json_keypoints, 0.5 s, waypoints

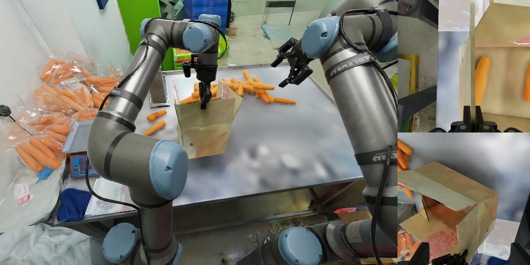R 465 -230 560, 17 46 -87, -96 -14 -26, 88. L 472 27 411, -27 8 -96, 94 22 -25, 6. Camera -112 24 935, 64 3 -77, 3 -100 -1
{"right": {"points": [445.0, -284.6, 664.8, 516.4, -222.0, 573.9, 413.7, -237.3, 546.2]}, "left": {"points": [504.8, 17.1, 526.3, 484.5, 29.3, 407.9, 460.0, 23.7, 414.4]}}

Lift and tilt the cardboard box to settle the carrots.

{"right": {"points": [444.9, -284.6, 664.7, 516.5, -222.0, 573.9, 413.8, -237.1, 546.1]}, "left": {"points": [516.3, 20.0, 532.6, 491.1, 30.5, 415.3, 472.0, 26.2, 420.8]}}
